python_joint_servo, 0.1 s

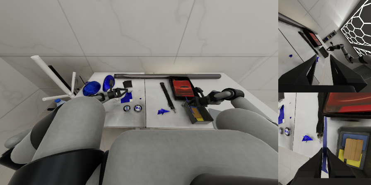R joints 20 62 29 -122 78 71 -5, 427 -341 136, 38 35 -86, 11 -94 -33, 11. L joints 1 61 -10 -106 82 27 -58, 490 159 227, 34 -94 7, -62 -16 77, 39. Torso joints 626. Base. Camera 64 60 648, 69 0 -72, 0 -100 0
right.servo_j([0.344, 1.089, 0.499, -2.122, 1.355, 1.248, -0.094])
right.gripper.move(0.011)
left.servo_j([0.017, 1.064, -0.179, -1.850, 1.429, 0.467, -1.012])
left.gripper.move(0.039)
torso.move(0.626)
base.move(0.000, 0.000, 0.000)

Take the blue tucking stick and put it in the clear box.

right.servo_j([0.349, 1.122, 0.504, -2.100, 1.346, 1.260, -0.037])
right.gripper.move(0.000)
left.gripper.move(0.040)
